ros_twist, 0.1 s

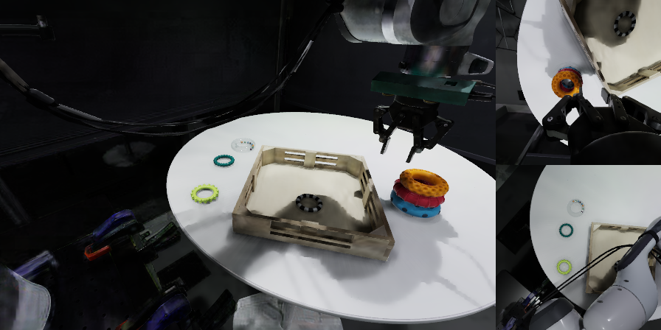R 721 -205 113, 0 0 -100, -5 100 0, 49. Camera 169 -328 361, 57 64 -52, 75 -66 0

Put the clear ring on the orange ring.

twist: {linear: {x: -0.025, y: 0.105, z: -0.010}, angular: {x: 0.00, y: 0.00, z: 0.00}}
gripper: {position: 0.049}
